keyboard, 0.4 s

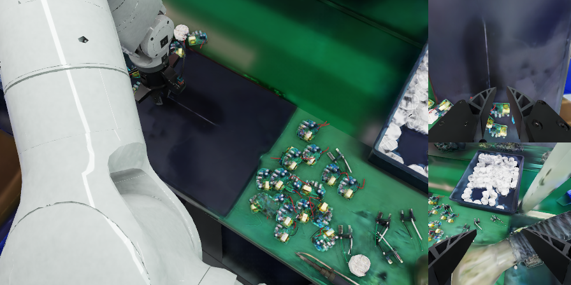R 556 576 12, 18 83 52, 94 1 -33, 89. L -130 742 423, 1 100 0, -58 1 -82, 30. Camera 805, 0 93 37, 100 0 0

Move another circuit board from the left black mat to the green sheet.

L> a63 f6 w32
